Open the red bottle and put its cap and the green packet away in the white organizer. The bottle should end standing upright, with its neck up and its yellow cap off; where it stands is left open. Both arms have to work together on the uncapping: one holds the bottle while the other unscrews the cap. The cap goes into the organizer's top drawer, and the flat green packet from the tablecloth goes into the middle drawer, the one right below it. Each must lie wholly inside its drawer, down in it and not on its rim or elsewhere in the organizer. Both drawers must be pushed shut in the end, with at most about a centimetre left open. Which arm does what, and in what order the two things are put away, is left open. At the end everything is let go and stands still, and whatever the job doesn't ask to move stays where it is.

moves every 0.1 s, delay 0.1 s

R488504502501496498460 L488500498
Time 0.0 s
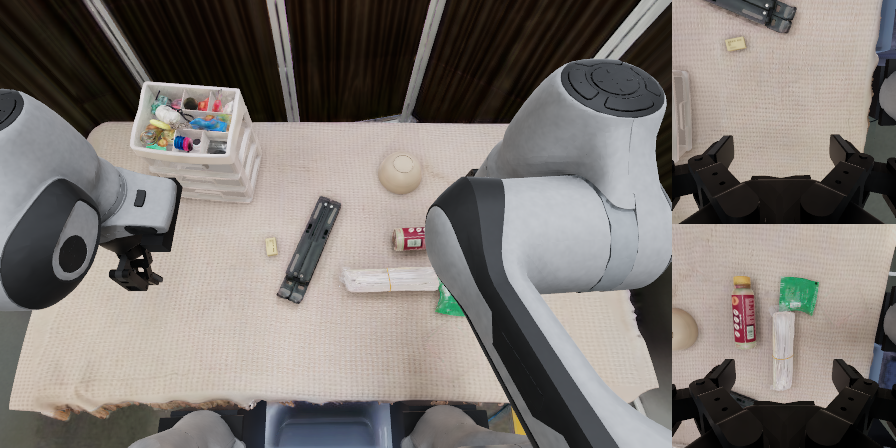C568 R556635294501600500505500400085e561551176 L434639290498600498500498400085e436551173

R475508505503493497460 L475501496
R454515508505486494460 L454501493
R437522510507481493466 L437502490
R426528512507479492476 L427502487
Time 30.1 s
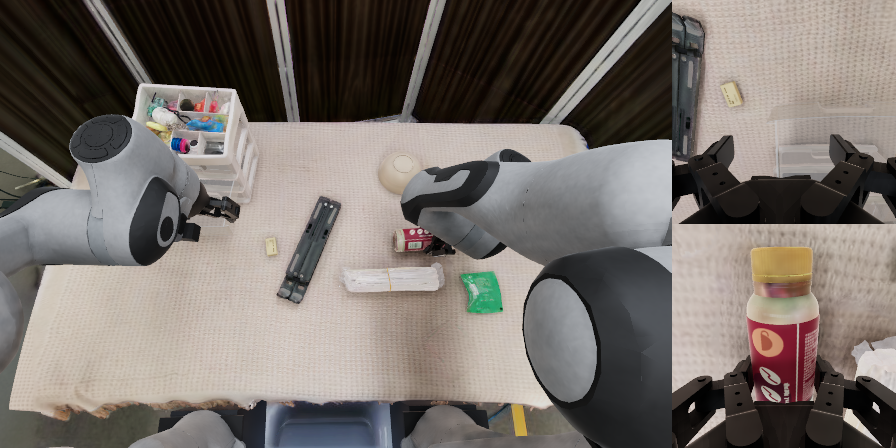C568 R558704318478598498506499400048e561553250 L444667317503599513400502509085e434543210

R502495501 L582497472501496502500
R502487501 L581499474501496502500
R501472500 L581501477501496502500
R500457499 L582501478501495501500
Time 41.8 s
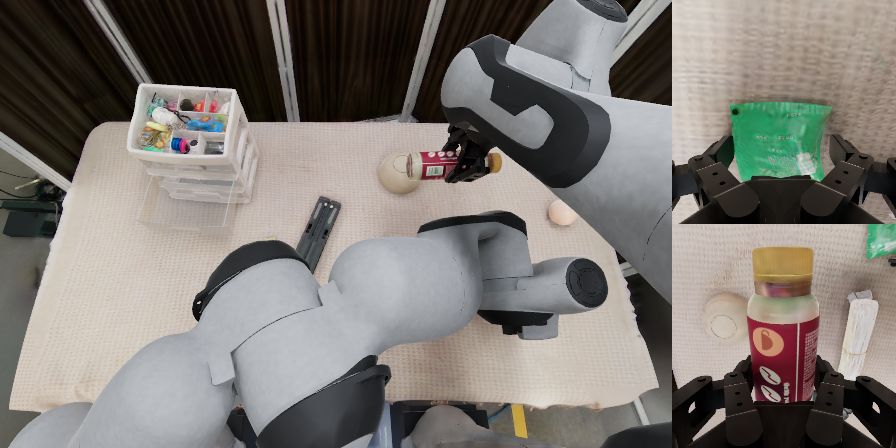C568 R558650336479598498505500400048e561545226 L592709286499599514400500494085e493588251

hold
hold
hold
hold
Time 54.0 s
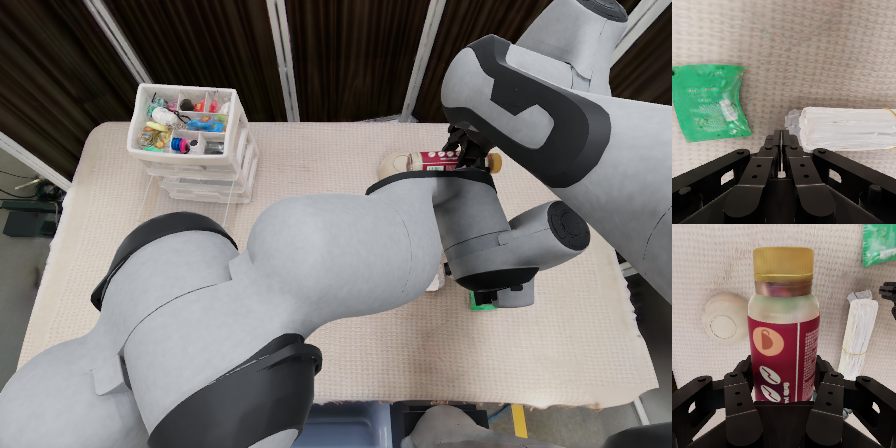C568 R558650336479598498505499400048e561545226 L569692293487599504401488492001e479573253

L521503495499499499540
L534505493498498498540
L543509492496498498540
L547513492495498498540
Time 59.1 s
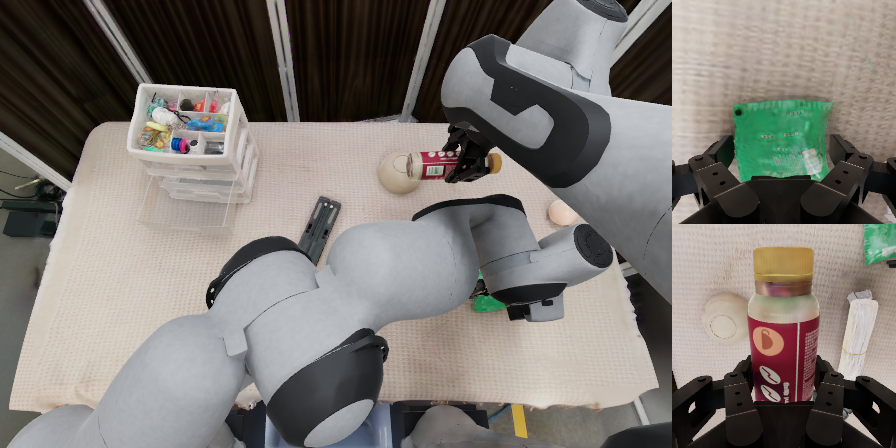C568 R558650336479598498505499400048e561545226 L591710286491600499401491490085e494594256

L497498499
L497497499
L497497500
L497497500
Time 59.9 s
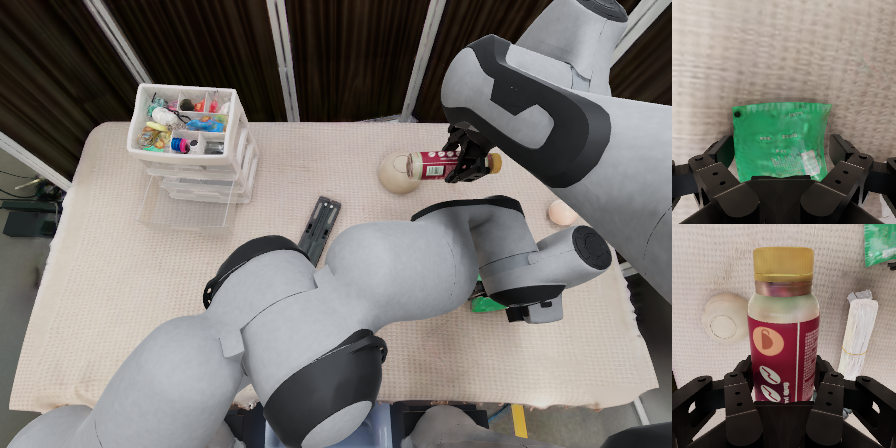C568 R558650336479598498505499400048e561545226 L590709286491600499401491489085e493593256

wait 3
L500499500499499501500
L499497501499498503500
L498495503499498505500
L498493505499497507500
L500493505499497506500
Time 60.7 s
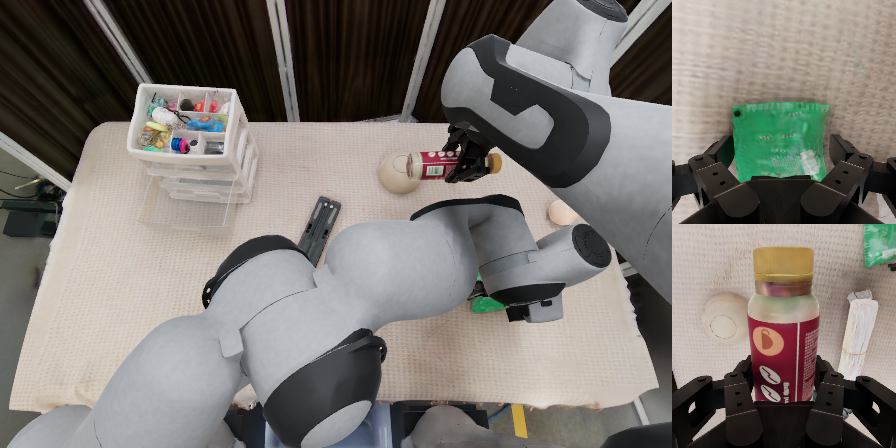C568 R558650336479598498505499400048e561545226 L589709286489599497401489487085e493593256

L504495504500498505500
L506499502500499504500
L507502501500500503500
L506505501500500503500
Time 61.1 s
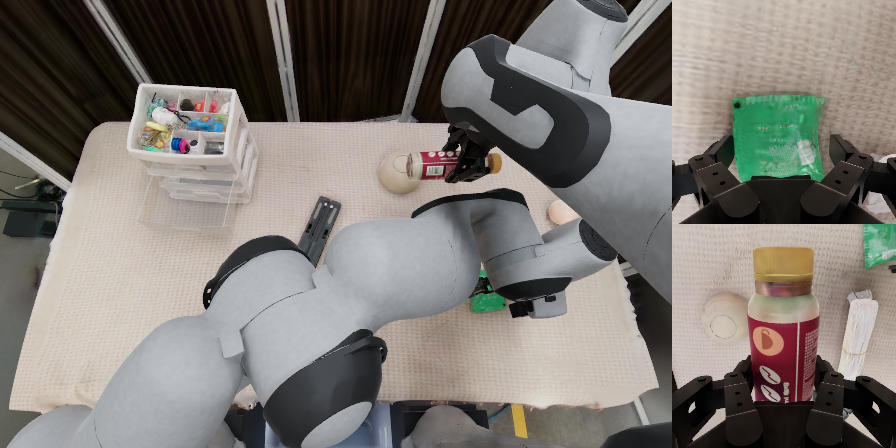C568 R558650336479598498505499400048e561545226 L589707287488599497402487486085e493593255

L505507501500500503500
L505509502500499503500
L505509502500499503500
L505509502
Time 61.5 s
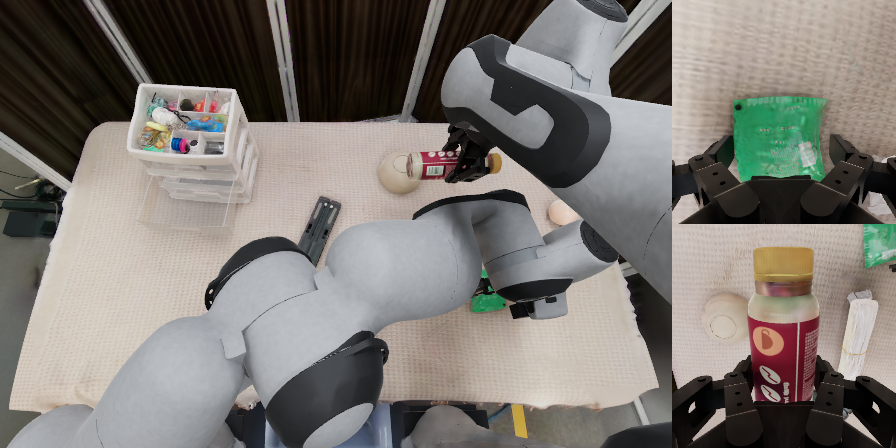C568 R558650336479598498505499400048e561545226 L589707287487599497402487486085e494594255

L505509502
L505508502
L506508502
L506506502
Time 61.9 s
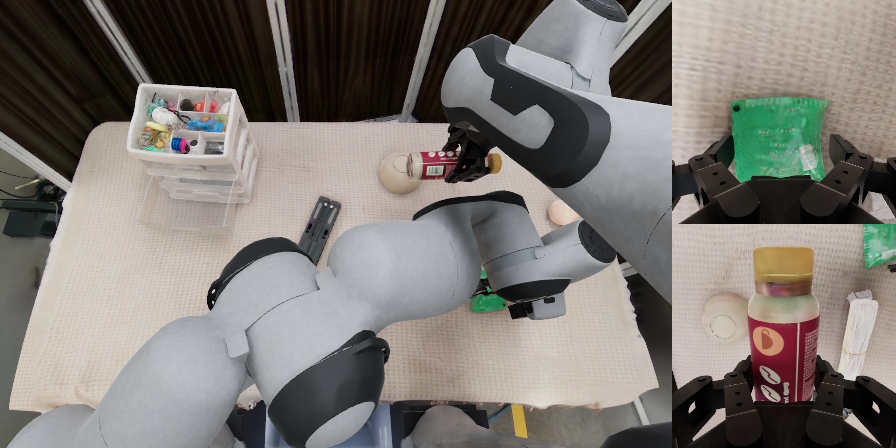C568 R558650336479598498505499400048e561545226 L589709287487599497402487486085e494594255

L506506502
L506506502
L506506502
L505505502
L505502503
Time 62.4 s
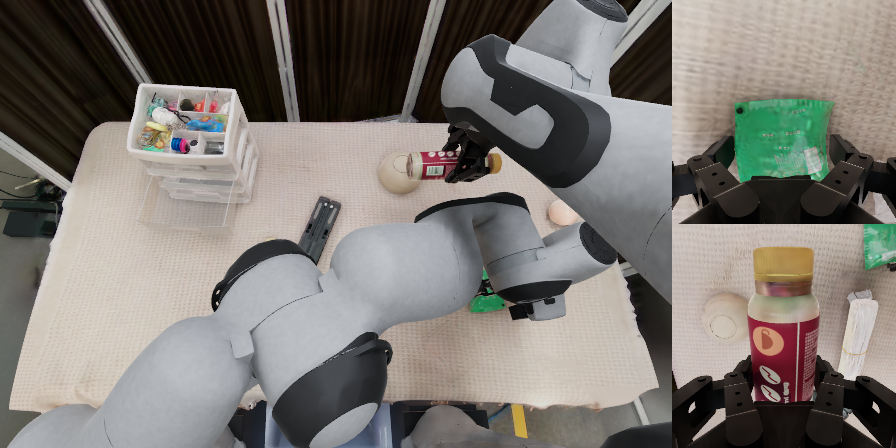C568 R558650336479598498505499400048e561545226 L589710286486599497402485486085e495596255

L504501503
L503500504
L503498503
L502498503
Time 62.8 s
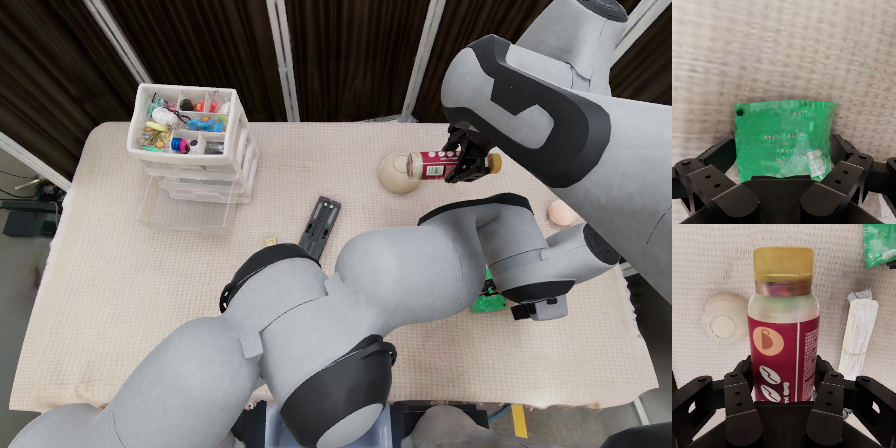C568 R558650336479598498505499400048e561545226 L590711287484599497402484485085e496598255

L501497503
L500498502
L499498501
L498499501
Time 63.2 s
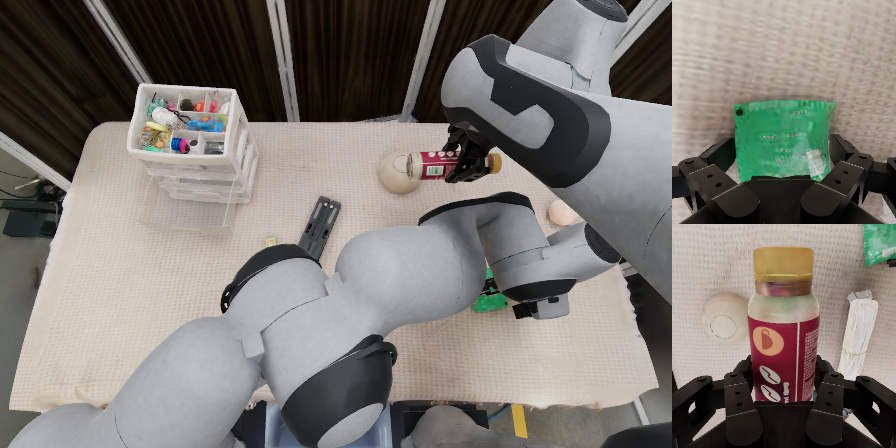C568 R558650336479598498505499400048e561545226 L591710287485599497402485485085e496598255

L498499501
L498499501
L498499501
L498499501
L498499501
L498499501
L498499501
L498499501
L498497501500499499500
L498495501500497498500
L499496501500497496500
L499498499501498494500
L499500498501498492500
L499502496501499492500
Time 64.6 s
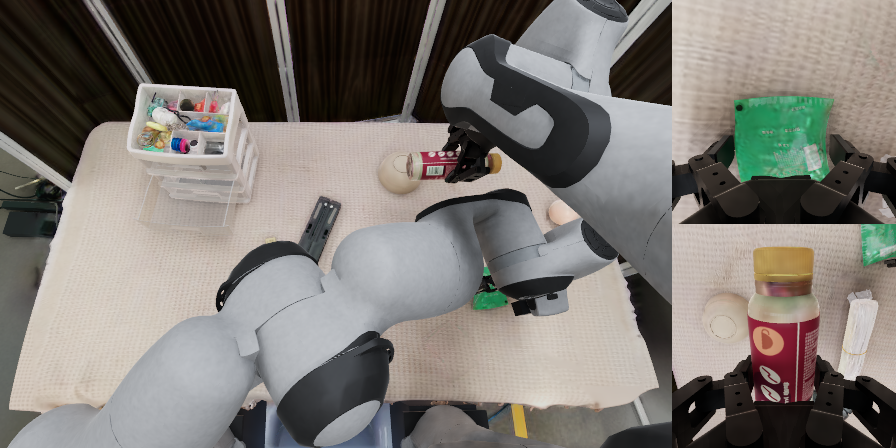C568 R558650336479598498505499400048e561545226 L591710289489599498402488484085e495596256

L499501495501499492500
L499501495501499492500
L499501495501499493500
L498501494500499493500
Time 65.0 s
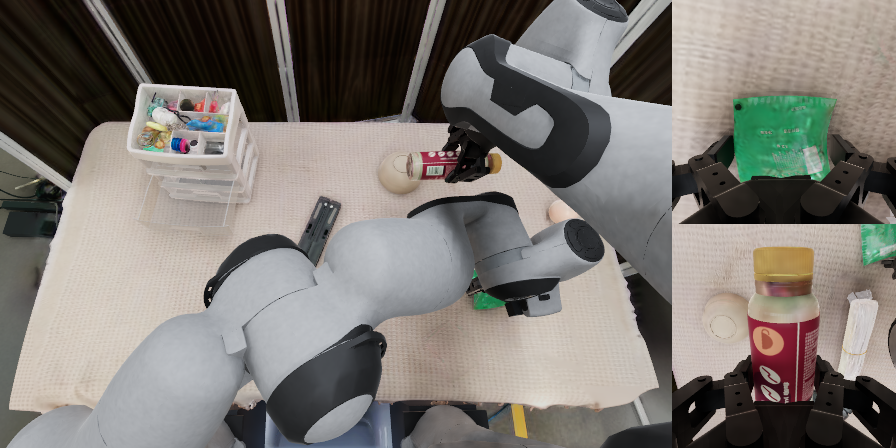C568 R558650336479598498505499400048e561545226 L591711289494600499401494484085e493594257

L498501494500499495500
L498502494500499497500
L498502494
L498502494
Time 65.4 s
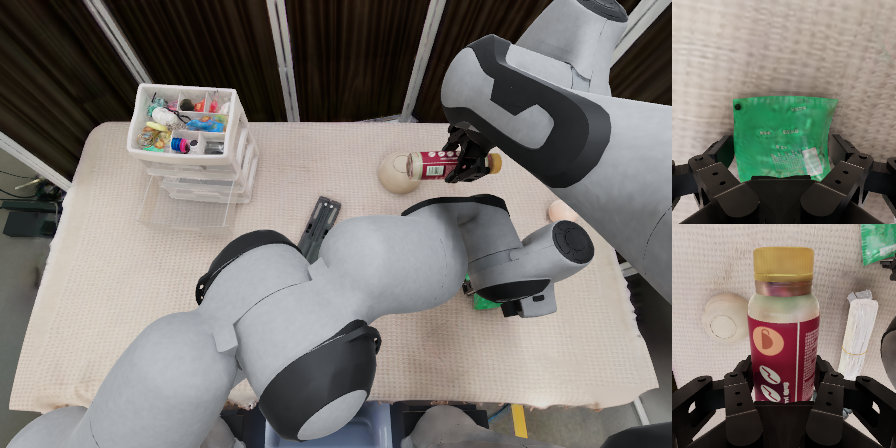C568 R558650336479598498505499400048e561545226 L591711289498600499401498484085e492593257

L498502494
L498502494
L498502494
L498502494
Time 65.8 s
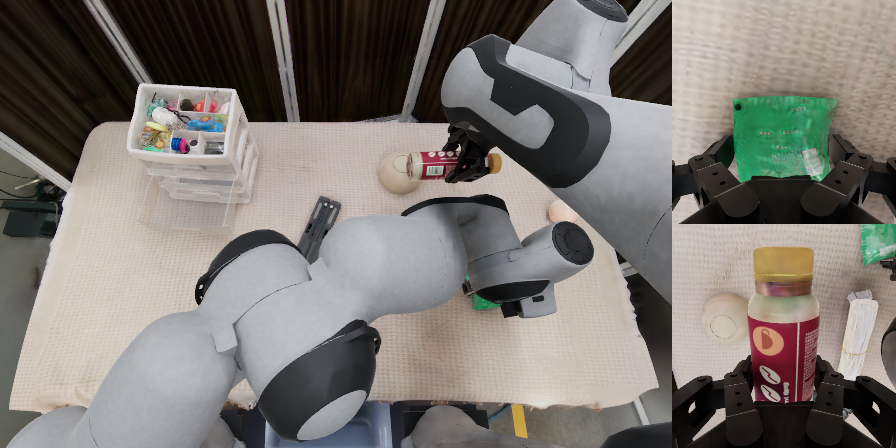C568 R558650336479598498505499400048e561545226 L591711289499600500401499484085e492592257

L498502495
L499502495
L499502496
L500502497
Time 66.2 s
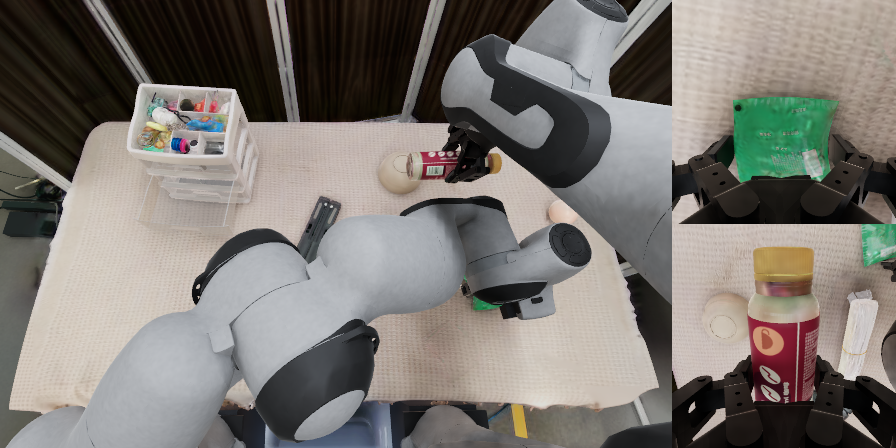C568 R558650336479598498505499400048e561545226 L591711289499600500401499483085e491592257

L500502497
L500502498
L500502498
L500502498
L500502498
L500502498
L500502498
L500502498
L500502498
L500502498
L500502498
L500503498
L500503498
L500503498
L500503498499500500494
L500503498499500500494
L500503498
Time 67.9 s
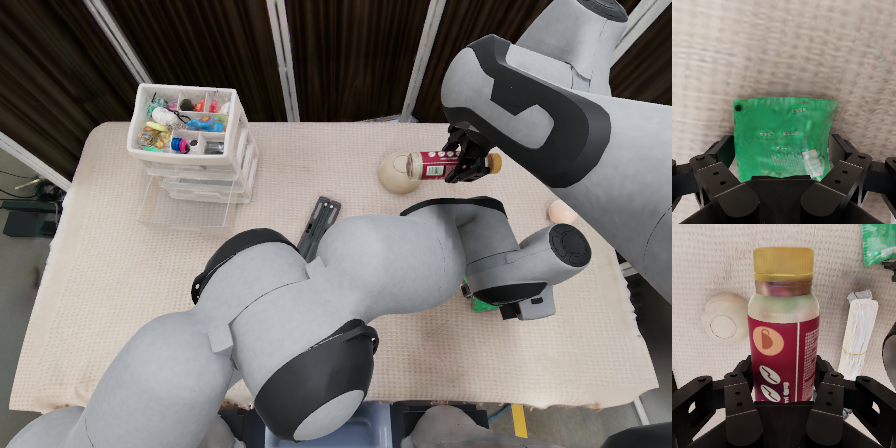C568 R558650336479598498505499400048e561545226 L591711288500600500401500483080e491591257

L500504499
L500504499
L500504499
L500504499
L500504499
L500504499
L500504499
L500504499
L500504499
L500504499
L500504499
L500504499
L500504499
L500504499
L500504499
L500504499
L500504499
L500504499
L500504499
L500504499
L500503499
L500501499
L500500499
L500498499
L500497499
L500496499
L500496500
L500495500
L500495500
L500495500
L500495501
L500495501
L500495501
L500495501
L500495502
L500495502
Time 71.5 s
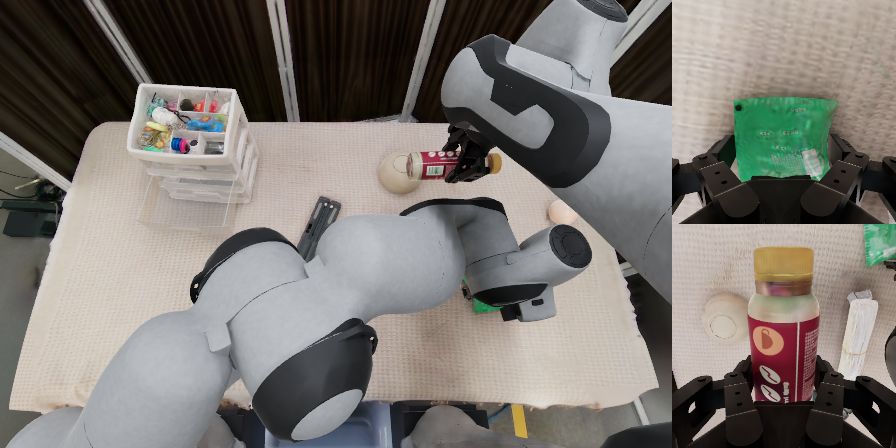C568 R558650336479598498505499400048e561545226 L591711287500600499401499483080e491591257

L500495503
L500496503
L501496502
L501498502
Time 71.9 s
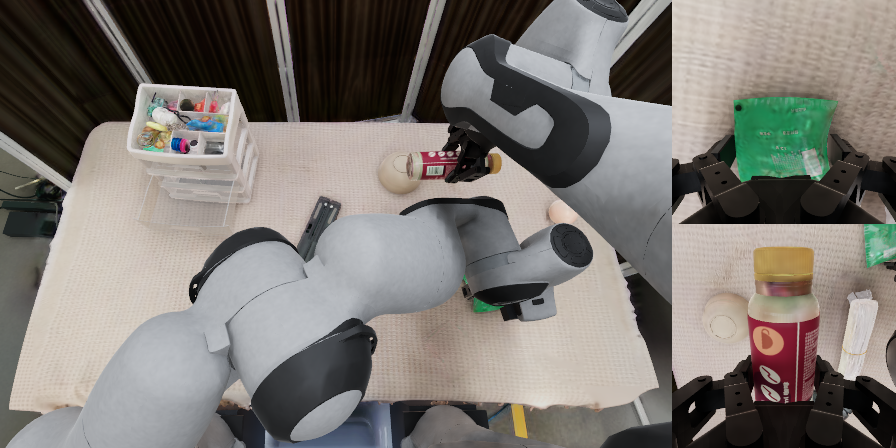C568 R558650336479598498505499400048e561545226 L590710288499600499401499483080e490591257

hold
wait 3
L501494501
L501488501
L499478501
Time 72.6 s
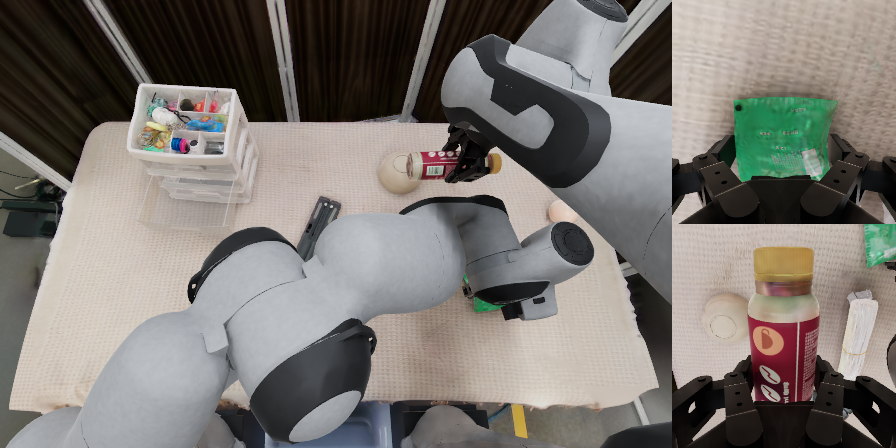C568 R558650336479598498505499400048e561545226 L590709288499600499402499482080e490590257

L497469502
L483460503
L468454505
L452454506
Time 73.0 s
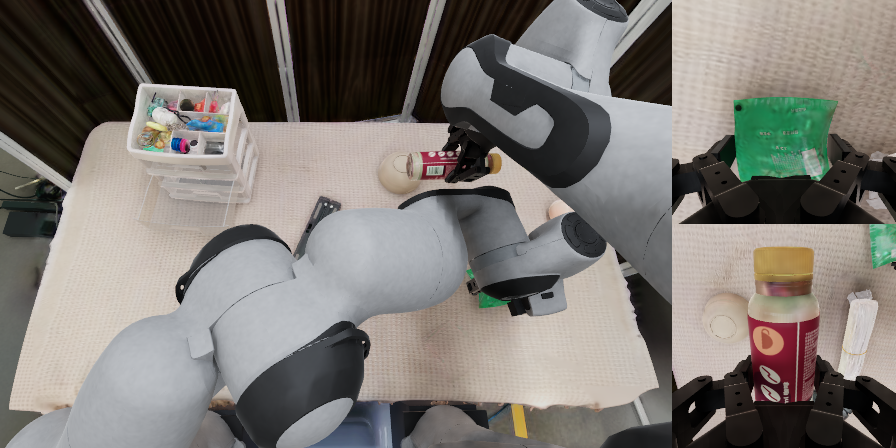C568 R558650336479598498505499400048e561545226 L590701289500600499402500482080e487585256

L441456506
L432463506501503501500
L429469505501504500500
L427474504501505500500
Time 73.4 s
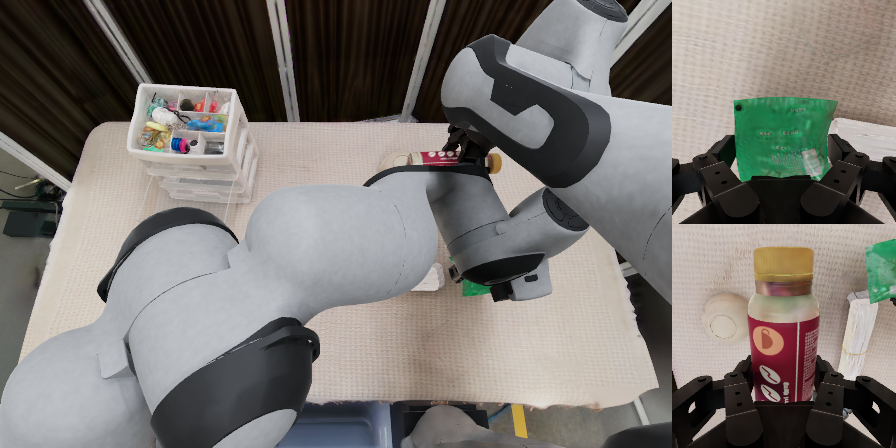C568 R558650336479598498505499400048e561545226 L573687293498600498402498483080e475571254

L429478504501505498500
L430481505502506497500
L431483506502506497500
L431484506502506497500
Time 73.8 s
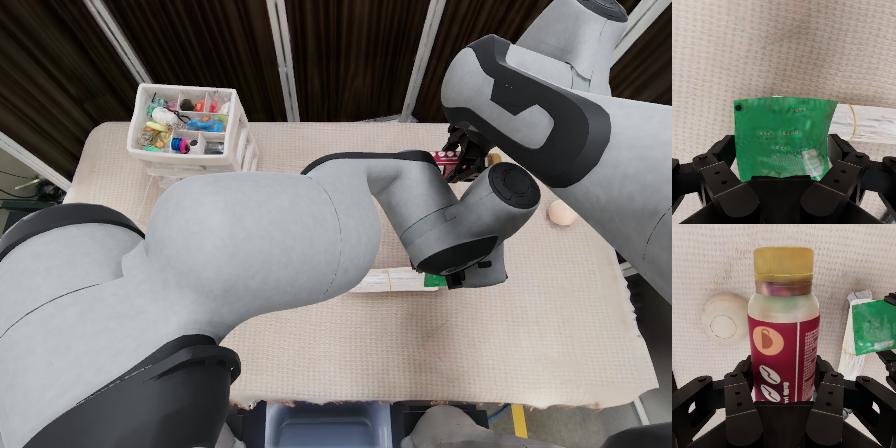C568 R558650336479598498505499400048e561545226 L552681296497600496401497487080e463560249

L432484507503506497500
L432485508503506497500
L433485509504505498500
L433486509504505498500
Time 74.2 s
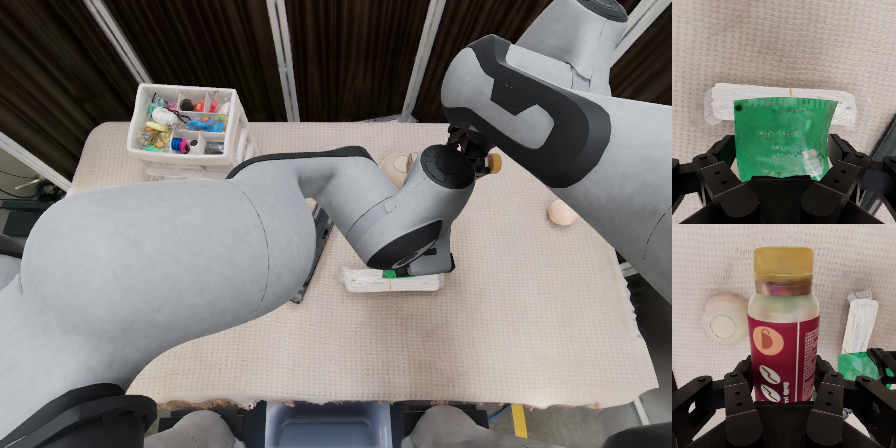C568 R558650336479598498505499400048e561545226 L534678299498600495400497491080e454553241

L434486510504506498500
L434487511504506497500
L434488512505506497500
L433489514505506498500
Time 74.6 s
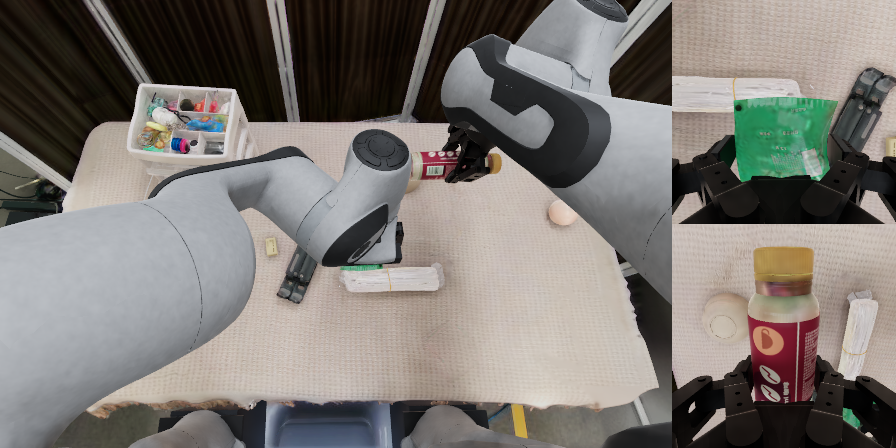C568 R558650336479598498505499400048e561545226 L511674302498600494400498495080e448547230

L433490515505506498500
L434490515505506499500
L434491515505505499500
L434491515505505499500
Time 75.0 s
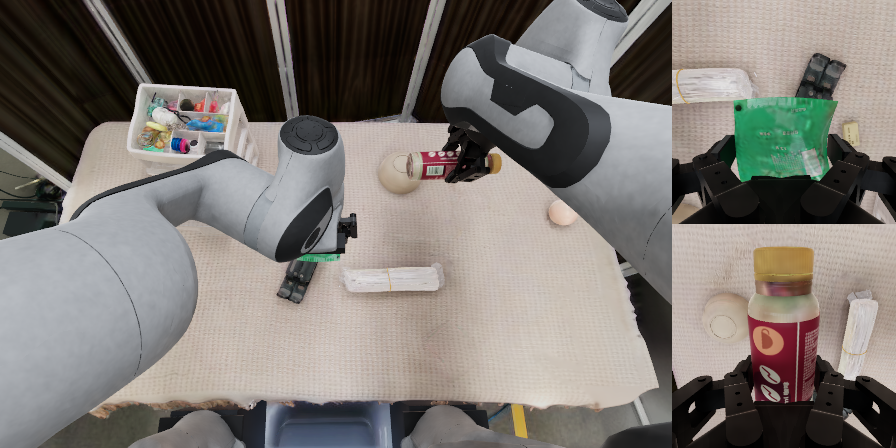C568 R558650336479598498505499400048e561545226 L493672306498600494400498499080e445545223

L435492515504506499500
L435493516504506499500
L435493516504506499500
L436494517503506499500
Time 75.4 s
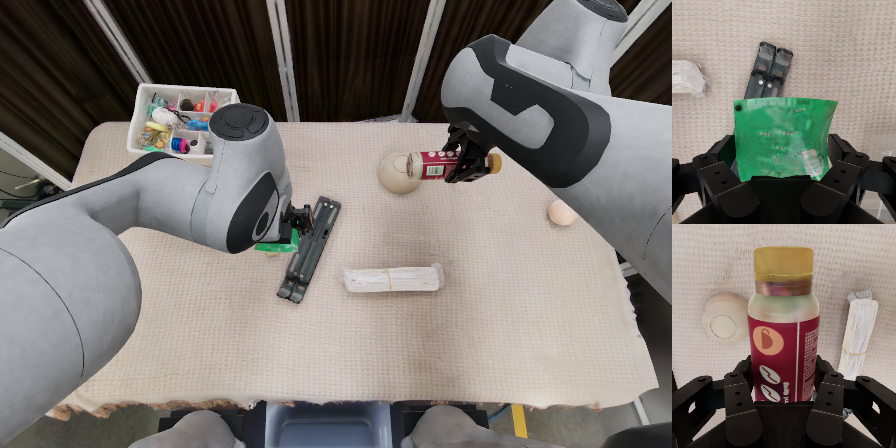C568 R558650336479598498505499400048e561545226 L473670310498600495400499503080e442544218

L436495517503506499500
L436495518503505500500
L435496519503505500500
L435498521502505501500
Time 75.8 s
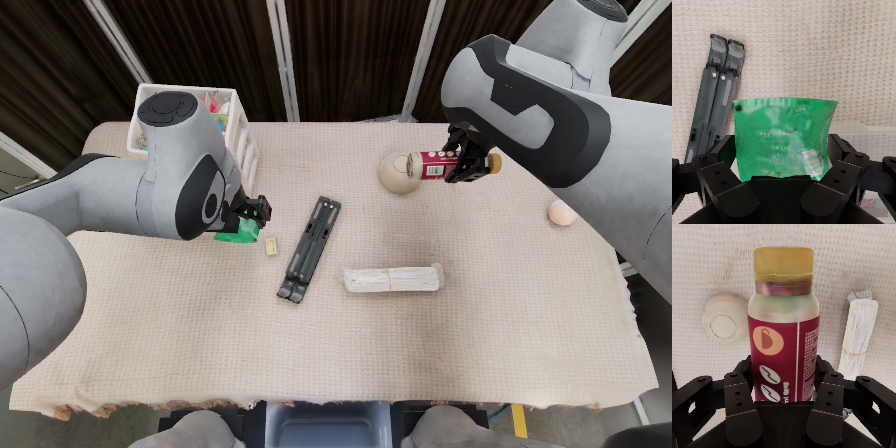C568 R558650336479598498505499400048e561545226 L453669315500600496400501506080e439544217

L435499524502505502500
L436501531502504502500
L437505536502504502500
L445507537501504502500
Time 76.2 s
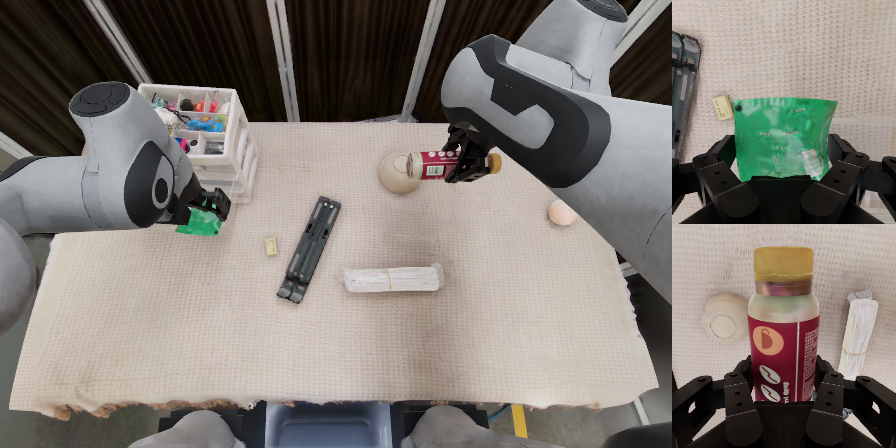C568 R558650336479598498505499400048e561545226 L434668319501600497400502508080e436544219

L452510536501503503500
L469509528501503503500
L483507521501503503500
L492505516501504503500
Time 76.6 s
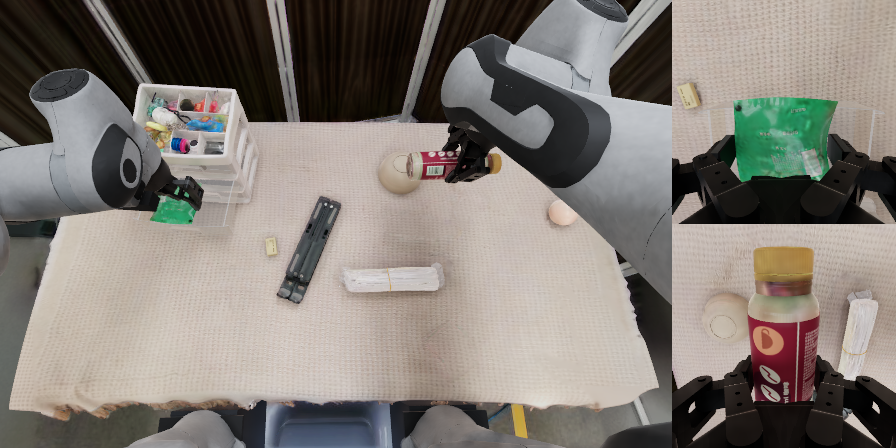C568 R558650336479598498505499400048e561545226 L421670325502600497400502508080e433545226

L494502513501504503500
L494501512501503503500
L494501511501503503500
L495502509501502502500
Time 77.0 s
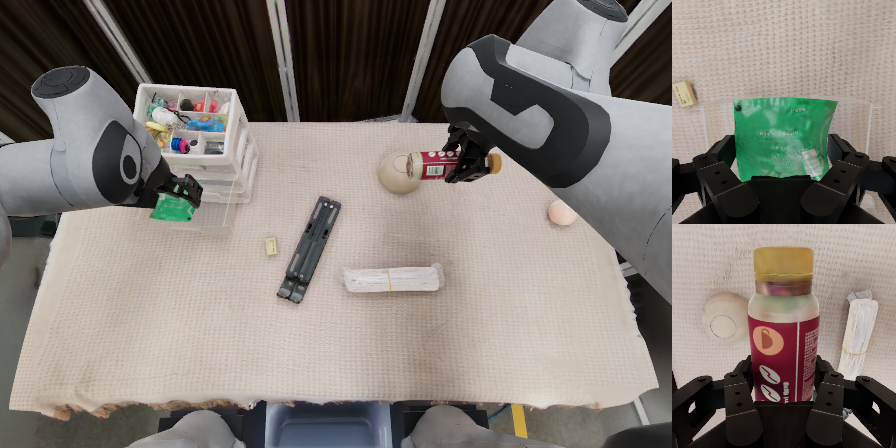C568 R558650336479598498505499400048e561545226 L420670327501600497400501510080e432546228

L497503507
L498503504
L499502503
hold
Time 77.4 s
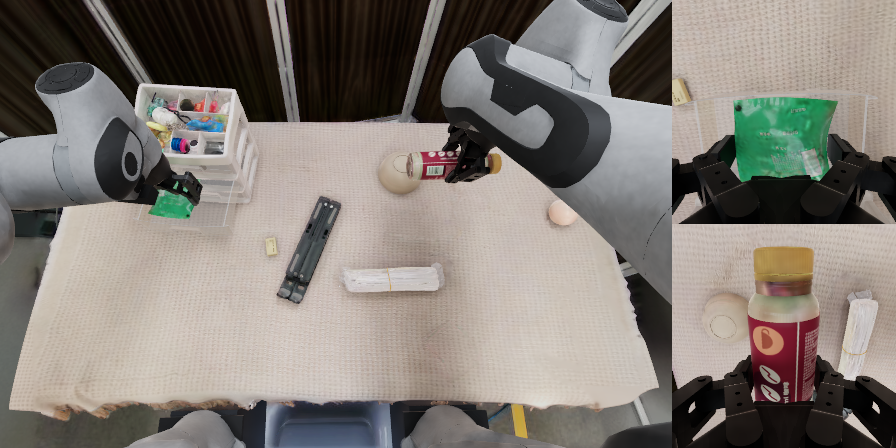C568 R558650336479598498505499400048e561545226 L420670329500600497401500511080e432546229

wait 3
L501499499
L501499498
L501499498
L501499498
L501499498
L502504502497500501500
L502509505493501501500
L502513506492500501500
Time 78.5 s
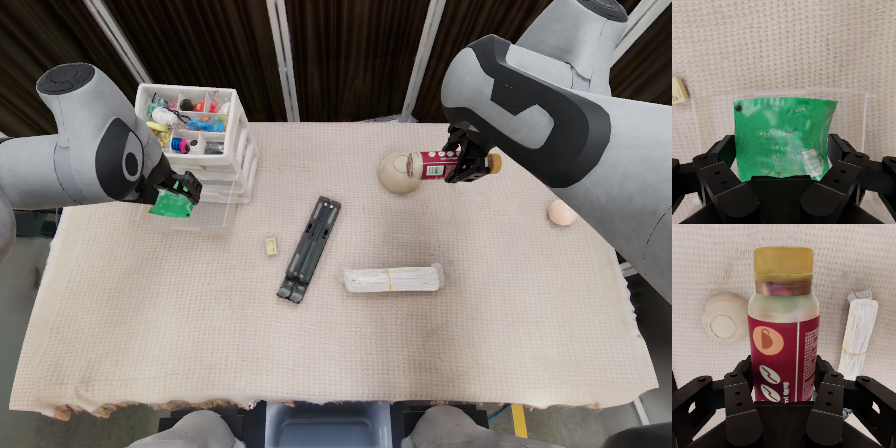C568 R558650336479598498505499400048e561545226 L420671329499600497401499512080e432546231

L502517506491499500500
L501518505492499500500
L500518503493498500500
L500517503495498500500
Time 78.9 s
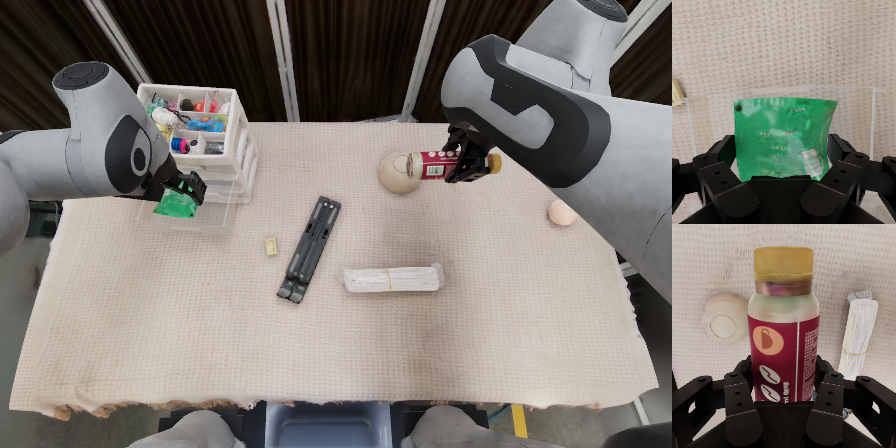C568 R558650336479598498505499400048e561545226 L420676331499600493401500513080e431548236

L500515503496498501500
L500515504498498501500
L500515506500498500500
L500517507504498500500
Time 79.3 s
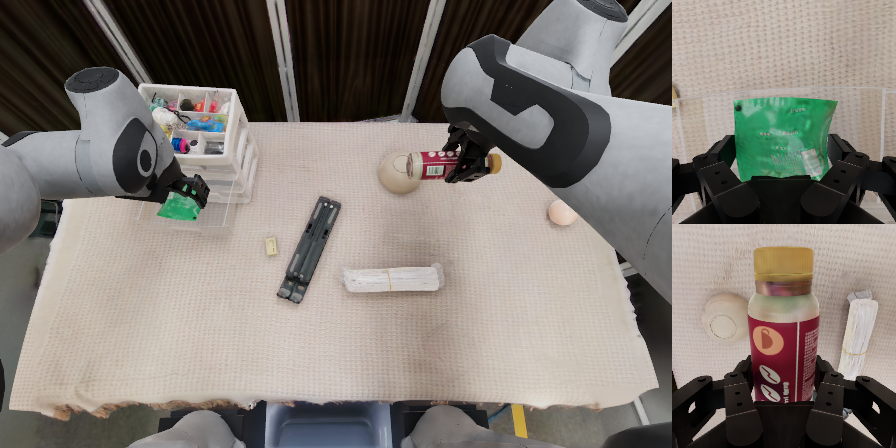C568 R558650336479598498505499400048e561545226 L420679331499600491401500513080e430549239

L500518508506498500500
L501521505507498499500
L501522502507498499500
L501523500505498499500
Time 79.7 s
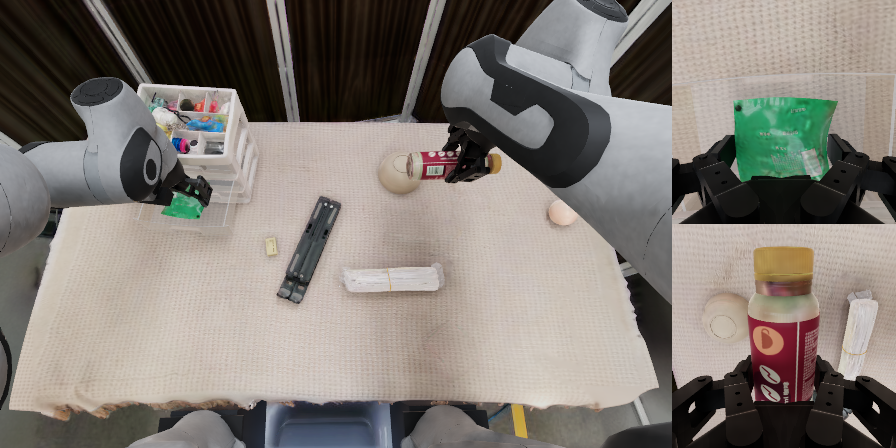C568 R558650336479598498505499400048e561545226 L420683334499600497401499513080e429550241

L501522499503498499500
L501519499
L501516499
L501511499
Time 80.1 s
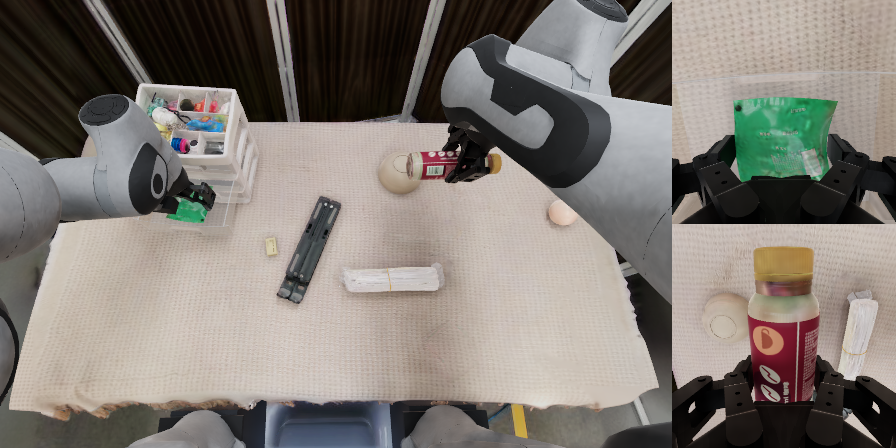C568 R558650336479598498505499400048e561545226 L420689334499600501401499513080e429551244

L500508499
L500505499500499500505
L500504499500499500505
L500504499
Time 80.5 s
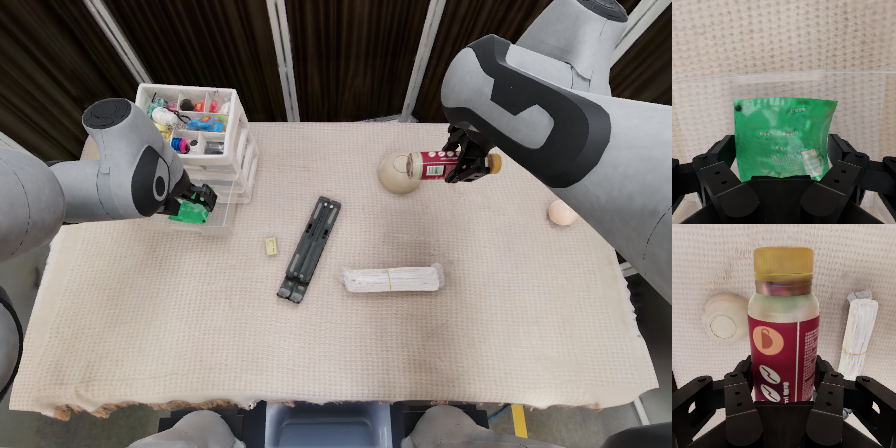C568 R558650336479598498505499400048e561545226 L420690334499600501401499513085e429552245

L500504499
L500504499
L500503499
L500502499
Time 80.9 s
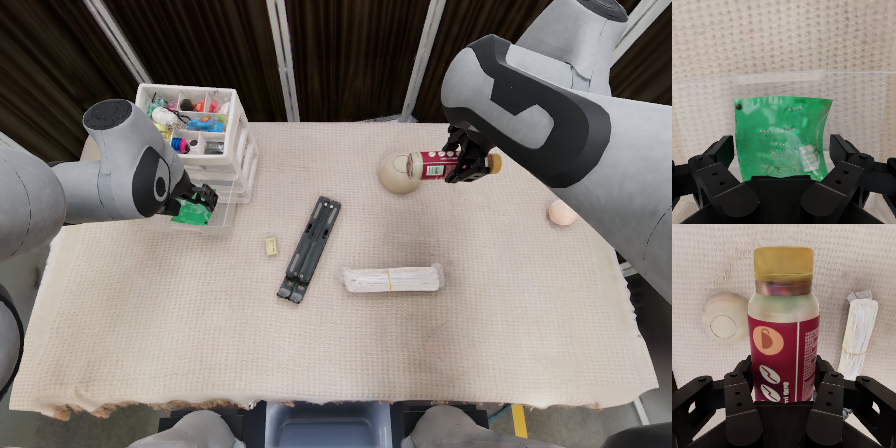C568 R558650336479598498505499400048e561545226 L420691334499600501401499512085e429552245

hold
hold
hold
hold
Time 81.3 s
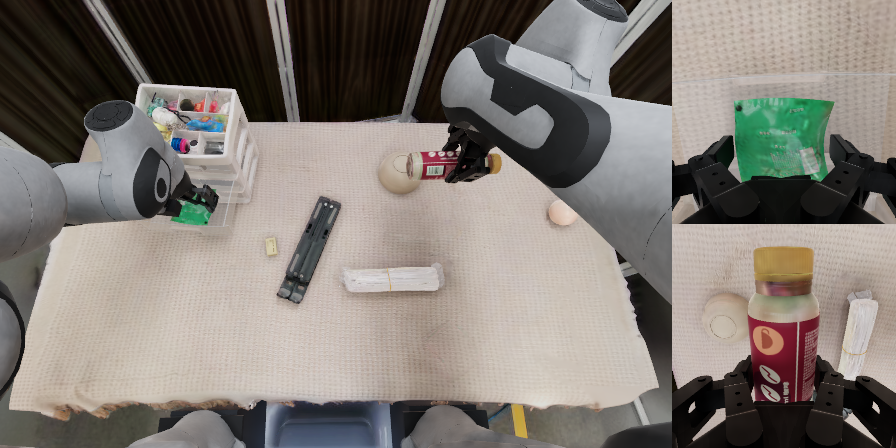C568 R558650336479598498505499400048e561545226 L420691334499600501401499512085e428552245

hold
L499496500
L499492500
L497488500
L496484500
L496480499
L497477498
